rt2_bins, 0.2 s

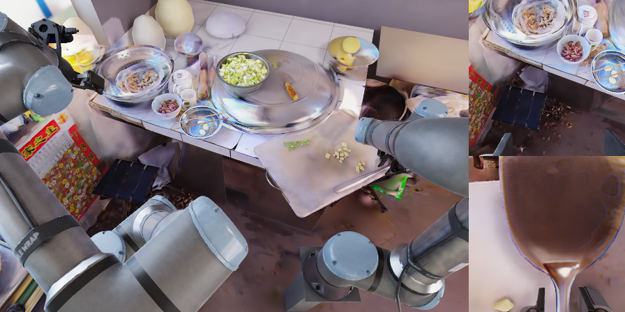R 359 -581 58, 0 0 -100, -92 -39 0, 36. L 372 376 435, 47 0 -88, 1 -100 0, 88. Camera -193 -28 940, 57 1 -82, 0 -100 -1

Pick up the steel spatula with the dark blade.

0 132 138 131 128 128 128 254 128 128 128 128 128 128 0
